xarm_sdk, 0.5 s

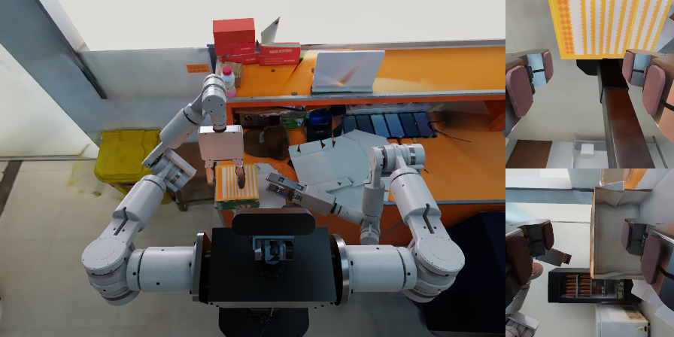R 417 -23 127, 42 91 0, 0 0 -100, 101. L 375 155 196, -31 0 -95, 1 -100 -1, 102. Camera -125 28 1280, 47 2 -88, 0 -100 -2
right.set_servo_cartesian([416.9, -23.0, 126.7, -90.2, 0.0, -24.7])
right.set_gripper_position(848)
left.set_servo_cartesian([374.9, 155.1, 196.1, -179.6, 18.2, 0.5])
left.set_gripper_position(850)

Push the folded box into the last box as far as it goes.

right.set_servo_cartesian([415.0, -29.5, 127.3, -90.0, -0.2, -24.7])
right.set_gripper_position(844)
left.set_servo_cartesian([374.3, 155.1, 192.9, -179.9, 17.9, 0.3])
